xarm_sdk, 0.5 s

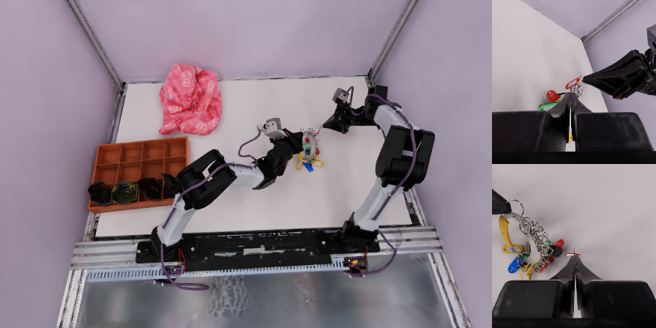R 418 -278 108, 39 80 -46, 90 -44 -1, 2. L 365 -166 130, 90 -43 -6, -25 -64 72, 2. Camera -177 47 947, 47 -2 -89, -5 -100 0
right.set_servo_cartesian([418.5, -277.5, 108.1, -178.9, -62.3, 62.9])
right.set_gripper_position(19)
left.set_servo_cartesian([365.4, -166.4, 130.2, 94.9, -43.4, 61.3])
left.set_gripper_position(19)

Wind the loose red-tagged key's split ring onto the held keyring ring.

right.set_servo_cartesian([405.9, -241.0, 113.5, -178.3, -62.1, 67.7])
right.set_gripper_position(0)
left.set_servo_cartesian([360.0, -198.1, 97.4, 99.6, -45.2, 58.0])
left.set_gripper_position(0)
